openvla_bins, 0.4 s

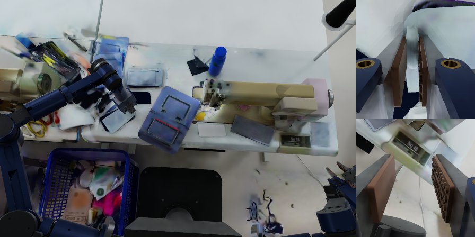R 525 169 846, 2 -31 95, 82 -53 -19, 30. L -225 -42 1198, 0 25 97, -77 61 -16, 8. Camera 1174, 0 -26 -97

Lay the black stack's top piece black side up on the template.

128 128 128 128 128 128 106 129 123 112 128 128 128 10
